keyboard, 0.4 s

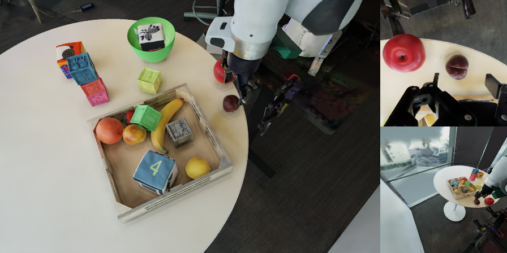R 122 560 393, 0 100 0, 40 0 -92, 78. Camera 648, 0 89 45, 100 0 0

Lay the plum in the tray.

> f20
